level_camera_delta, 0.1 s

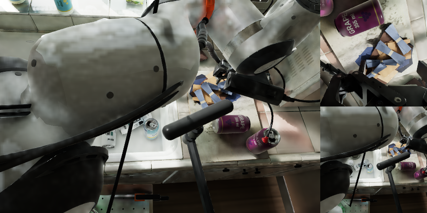R 290 560 347, 5 100 8, -95 2 31, 87. Camera 740, 10 90 42, 99 -11 0

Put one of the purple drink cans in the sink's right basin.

R565498452497514504500
